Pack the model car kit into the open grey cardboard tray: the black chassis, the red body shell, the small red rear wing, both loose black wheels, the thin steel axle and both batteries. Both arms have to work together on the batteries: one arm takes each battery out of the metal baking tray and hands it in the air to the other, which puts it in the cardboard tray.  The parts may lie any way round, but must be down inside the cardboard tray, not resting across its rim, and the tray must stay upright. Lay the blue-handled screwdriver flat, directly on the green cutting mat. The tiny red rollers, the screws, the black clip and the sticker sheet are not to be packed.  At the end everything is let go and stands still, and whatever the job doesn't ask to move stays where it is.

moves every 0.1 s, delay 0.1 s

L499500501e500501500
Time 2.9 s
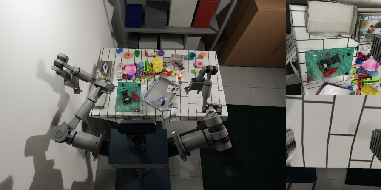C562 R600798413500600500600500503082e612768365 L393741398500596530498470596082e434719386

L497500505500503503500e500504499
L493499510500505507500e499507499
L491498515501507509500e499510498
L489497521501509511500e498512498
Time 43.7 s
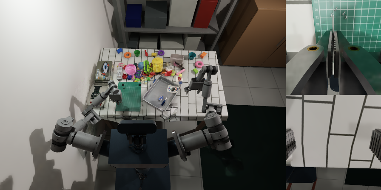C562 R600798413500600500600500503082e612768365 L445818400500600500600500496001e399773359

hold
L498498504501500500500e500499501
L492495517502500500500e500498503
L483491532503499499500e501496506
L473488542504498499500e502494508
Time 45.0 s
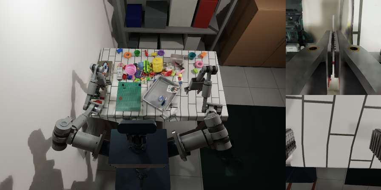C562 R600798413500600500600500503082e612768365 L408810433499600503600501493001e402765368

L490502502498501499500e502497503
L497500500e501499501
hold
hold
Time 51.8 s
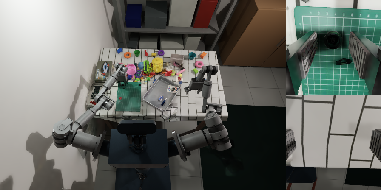C562 R600798413500600500600500503082e612768365 L451825452500599511600500500038e425750375

L500501500501500500495
L500501499500500500491
L500500499500500500491
L500500500500500500491
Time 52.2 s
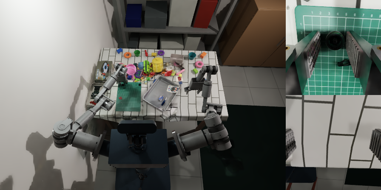C562 R600798413500600500600500503082e612768365 L450825452500599511600500501029e425751375

L500500500500500500491
L500500500500500500491
L500500500500500500491
L500500500500500500491
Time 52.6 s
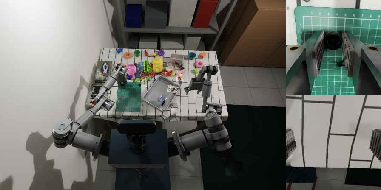C562 R600798413500600500600500503082e612768365 L450825452500599512600500501021e425751375

L500500500500500500495
L500500500500500500495
L501494500500500500495
L500488500500500500506
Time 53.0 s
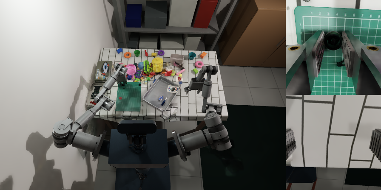C562 R600798413500600500600500503082e612768365 L450825452500599511600500501021e424751375

L500486501
L500486501e492495505
L500486500e491495506
L497486502
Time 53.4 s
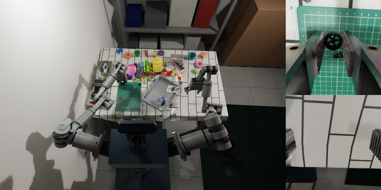C562 R600798413500600500600500503082e612768365 L451819451501599511600499500021e423750376

L499487501
L500486501
L501492501
L500498500
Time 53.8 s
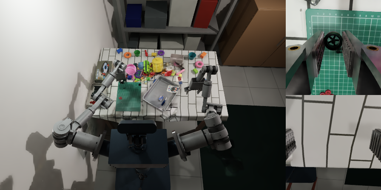C562 R600798413500600500600500503082e612768365 L450814452500599511600500500021e422749377

hold
hold
hold
L499500500500499500500e500499500
L497500499500496500500e498501500
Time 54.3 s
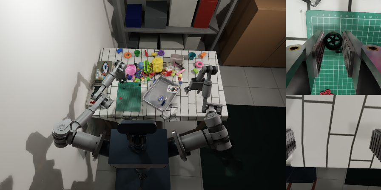C562 R600798413500600500600500503082e612768365 L450813452500599512600500500021e422749377

L493499497499492500500e496503499
L488499495499488499500e494506498
L485499493499484499500e492509497
L481500491499481500500e490510496
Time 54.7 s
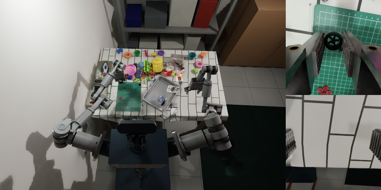C562 R600798413500600500600500503082e612768365 L447813450499599510599499516021e420750377

L479498490499479500500e489511496
L477498488499477499500e488512495
L475498488499476499500e487513494
L473499486499475500500e486513494
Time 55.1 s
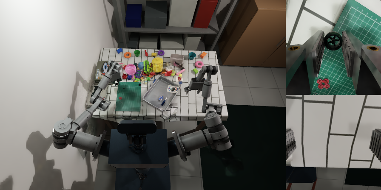C562 R600798413500600500600500503082e612768365 L437812445497600508587499548021e416755375

L473498485500474501500e486513493
L472498484500474501500e486513492
L472498483500474500500e486513492
L473498483500475501500e486512492
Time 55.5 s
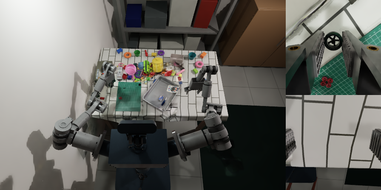C562 R600798413500600500600500503082e612768365 L426811438494600506561499579021e410760372

L474498483500476501500e487511492
L476498484500478501500e488510492
L478498485500480501500e490509493
L481498487501483501500e491508493
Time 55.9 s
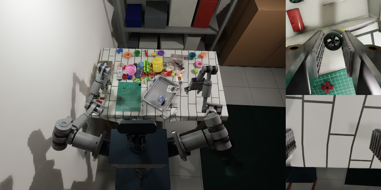C562 R600798413500600500600500503082e612768365 L415809431491600503528500596021e405764369

L485499489501487501500e492507494
L489499491500490501500e495504496
L494499495500494500500e497502498
L498500499e499501499
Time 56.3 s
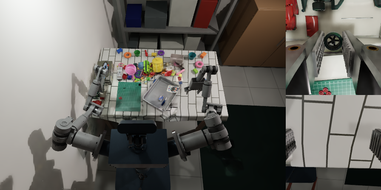C562 R600798413500600500600500503082e612768365 L409809426489599502510499599021e402766367

hold
hold
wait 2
L500506500
L500512499
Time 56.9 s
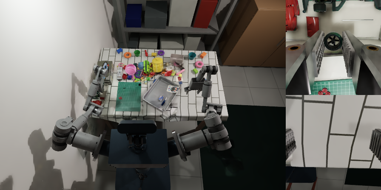C562 R600798413500600500600500503082e612768365 L409809426490599502509499600021e402767366

L500514499
L500514499
L500514499e491504496
L500508499e489501499
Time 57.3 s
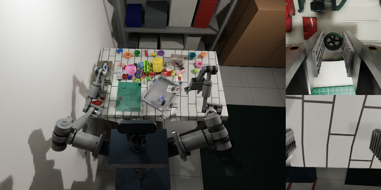C562 R600798413500600500600500503082e612768365 L409815426490600502509499600021e401769364

L497508499
L499512500
L500514499
L500514499
